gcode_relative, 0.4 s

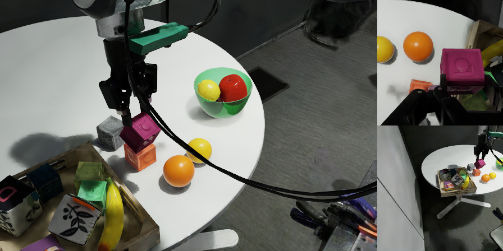R 611 6 198, -31 21 -93, 6 98 21, 51. Camera 121 525 824, 42 -60 -68, -82 -57 0

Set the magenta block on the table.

G91 G1 X-39.1 Y-64.2 Z-16.9 A-6.4 B9.8 C22.8 S12.1
